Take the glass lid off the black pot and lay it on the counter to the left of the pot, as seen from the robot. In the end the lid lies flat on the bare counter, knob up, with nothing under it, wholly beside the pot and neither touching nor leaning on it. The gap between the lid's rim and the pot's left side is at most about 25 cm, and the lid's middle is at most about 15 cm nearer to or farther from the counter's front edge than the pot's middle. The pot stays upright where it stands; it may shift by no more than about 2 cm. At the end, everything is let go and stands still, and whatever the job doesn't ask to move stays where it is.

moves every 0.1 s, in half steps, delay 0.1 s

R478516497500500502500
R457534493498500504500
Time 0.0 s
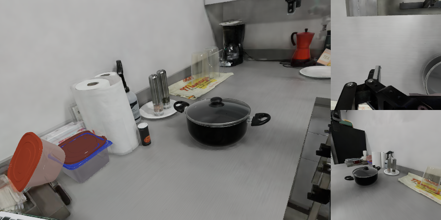C527 R608516430516598507437516424088e657433322

R435550490497500506500
R419562488497502508500
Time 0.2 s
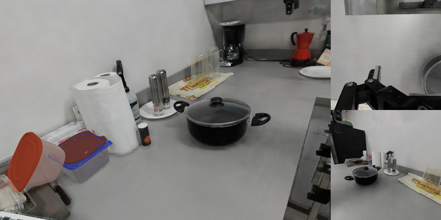C527 R605518429515599507437515424088e656433322

R415564488497502508500
R437548490497502506500
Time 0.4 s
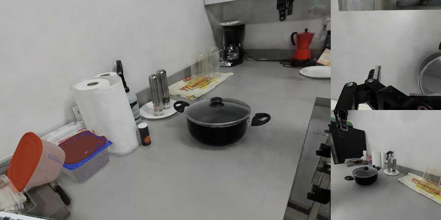C527 R600522428514599506437514423088e654433325

R439546491497504506500
R435548490499504506500
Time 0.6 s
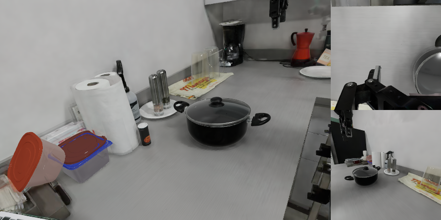C527 R595526428513599505437513423088e652433327

R425554489499504508500
R439544491499502506500
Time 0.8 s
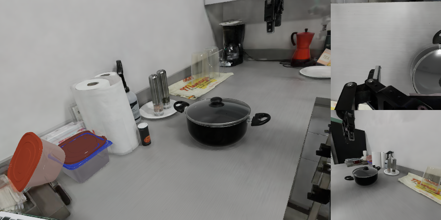C527 R590529427512599505437512423088e650432329

R437546488497502506500
R435548490497504506500
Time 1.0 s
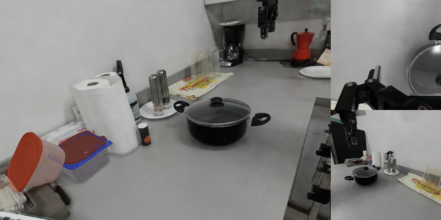C527 R586533426511599505437511423088e648432331

R425554489497504508500
R441542491497504506500
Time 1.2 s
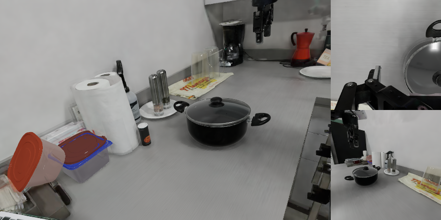C527 R581536425510599505437510423088e646432333

R436546492497504506500
R432546494497504506500
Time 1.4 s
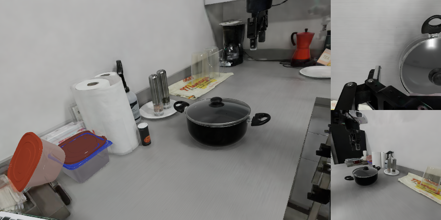C527 R577540424509600504437509423088e643433335

R420552492497504506500
R436540494497502506500
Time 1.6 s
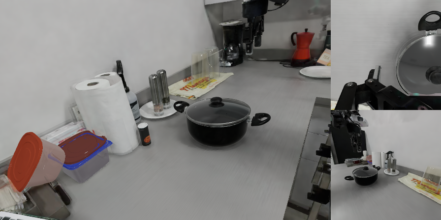C527 R571545423508600504437508423088e640433337

R432542496497502506500
R428544497497504506500
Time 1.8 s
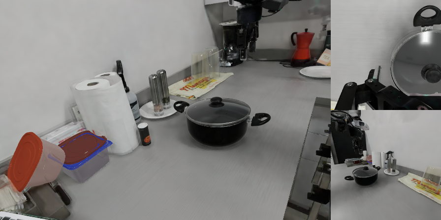C527 R568547422507600503437507423088e638433339

R418550496497504506500
R434540498498504504500
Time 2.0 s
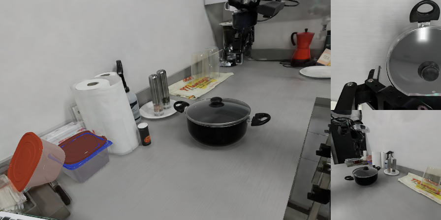C527 R563551421506600503437506423088e634434342

R430544498497504506500
R426546497497504506500
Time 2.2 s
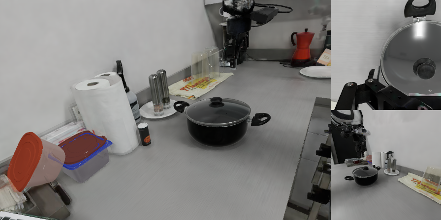C527 R559554421505600502437505423088e631435343

R422548497497504506500
R434540498497504506500
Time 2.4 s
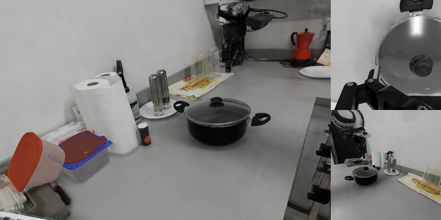C527 R555557420504600502437504423088e628436345

R440538499497504506500
R446532499498504504500
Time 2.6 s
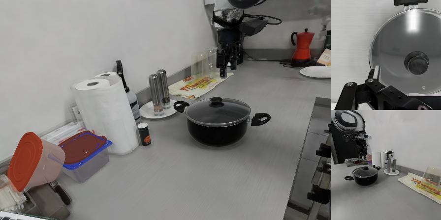C527 R550561420503600502437503423088e625437347

R452528500
R454524500498502504500
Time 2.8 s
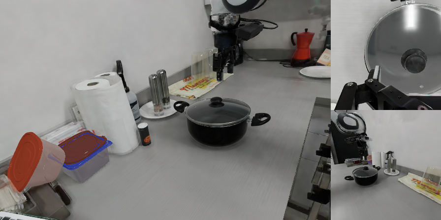C527 R547563419503600502437503423088e623439349

R460520499498502504500
R466516500498504504500
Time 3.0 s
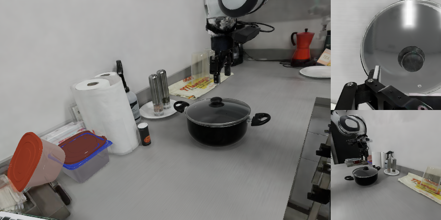C527 R545565419503600501437503422088e621440350

R470514500498504504500
R470512500498504504500
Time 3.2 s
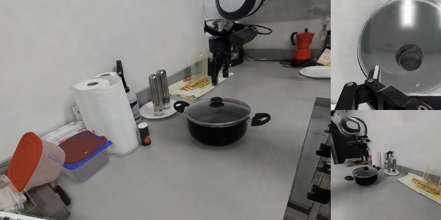C527 R543567419502600501437502422088e619440351

R470512500
R470512498
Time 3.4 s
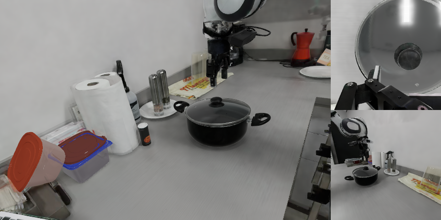C527 R542567419502600501437502423088e618441352

R476508499
R480506500
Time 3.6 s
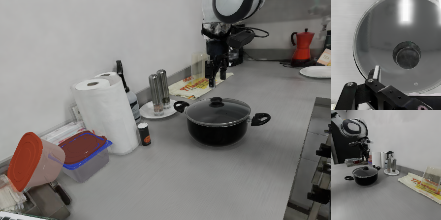C527 R541568419502600501437502422088e617441352

R486502500
R488500503
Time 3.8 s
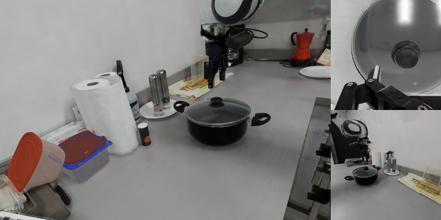C527 R540569419502600501437502422088e617442352

R488498501
R488498501
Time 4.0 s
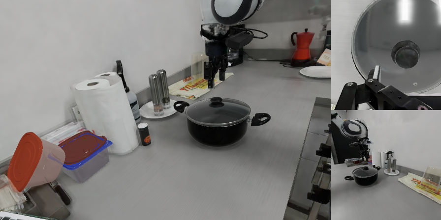C527 R540569419502600501437502423088e617442352

R490500501
R494502501
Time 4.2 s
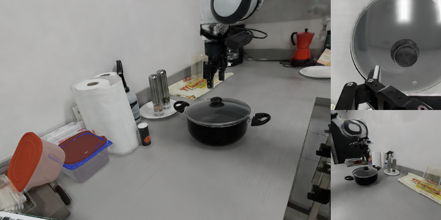C527 R539568419501600500436501423088e617442353

hold
hold
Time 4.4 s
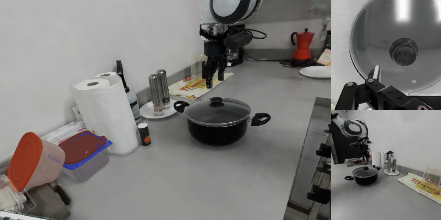C527 R539569419501600500436501423088e616442353

hold
hold
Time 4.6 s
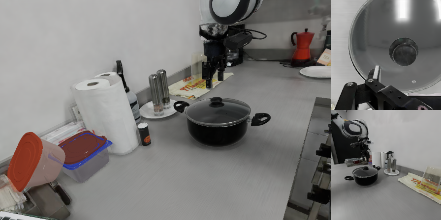C527 R538569419501600500436501424088e616442353

hold
R502522498
R504542498
R504556497
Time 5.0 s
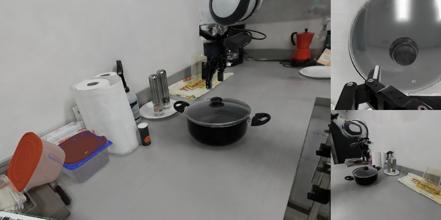C527 R538570419501600500436501424088e616442353

R506558497
R509546495
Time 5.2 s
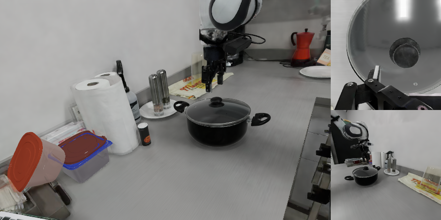C527 R538574419501600500436501424088e614444355

R509536495
R509528495
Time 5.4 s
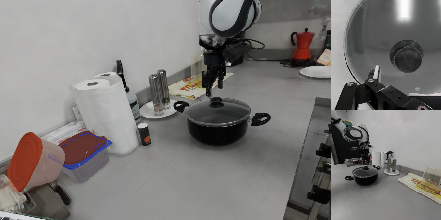C527 R538578419501600500436501424088e612445356

R507522495
R507522493
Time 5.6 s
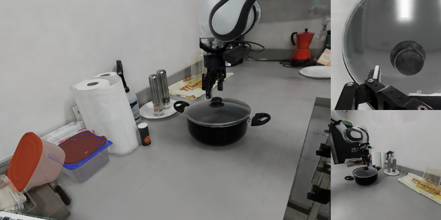C527 R538579419501600500435501424088e611446357

R507520493
R509522493
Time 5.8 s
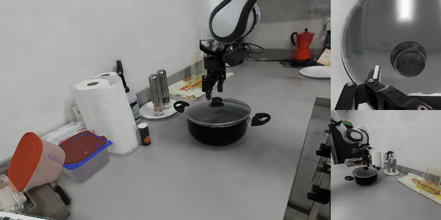C527 R538581419501600500436501424088e611446357

R509516495
R509512495
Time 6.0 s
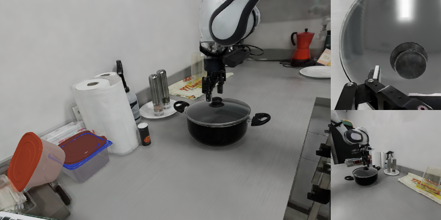C527 R538582419501600500436501424088e610447358

R509508495
R507504493
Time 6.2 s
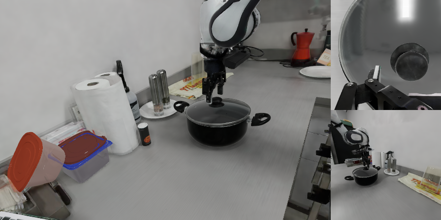C527 R538583419501600500435501424088e610447358

R507502493
R507502493500500502460
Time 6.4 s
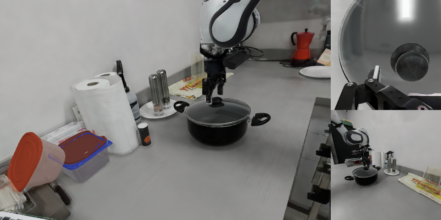C527 R538583419501600500435501424088e610447358

R507502493500500502460
R509502493500500500460
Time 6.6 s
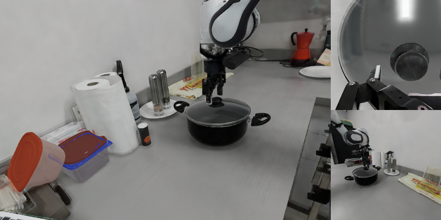C527 R538584419501600500435500424080e610447358

R509500495500498500460
R507498495500498500460
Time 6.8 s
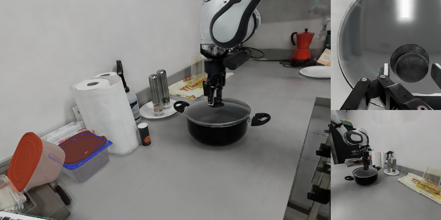C527 R538584419500600500435500424060e610447358

R504496497500498500460
R504496498500498500460
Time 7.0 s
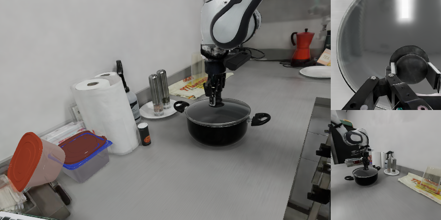C527 R538584419500600500435500424047e610447358

R504496498500498500460
R504496498500498500460
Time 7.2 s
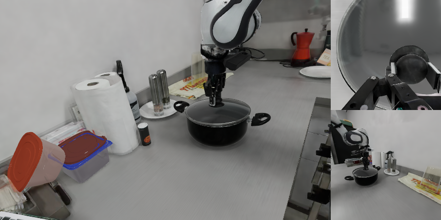C527 R538584419500600500435500424047e610447358

R504496498
R504496498
R504496498
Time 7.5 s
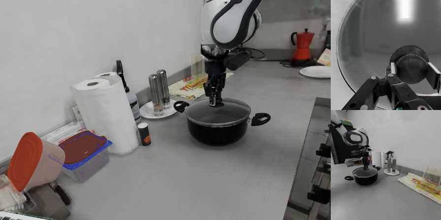C527 R539584419500600500435500424047e610447358

R504496498
R504496500
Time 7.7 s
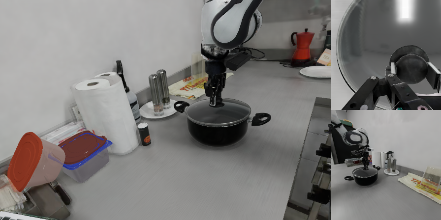C527 R539584418500600500436500423047e610447358

R502496500
R502496500
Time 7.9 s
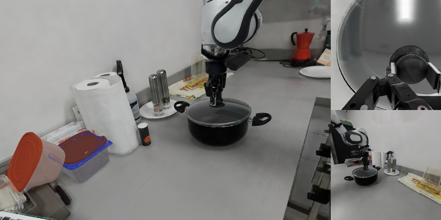C527 R539584418500600500436500423047e610447358

R500496502
R500496502
R500496502
R500496502
R500496502
R500496502
R498496502
R498496502
R498496502
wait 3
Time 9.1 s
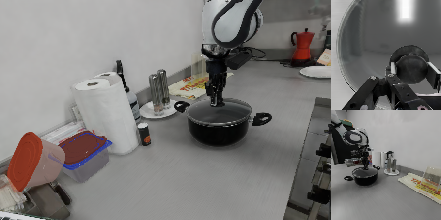C527 R539584418500600500436500423047e610447358

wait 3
R498482502
R498464502
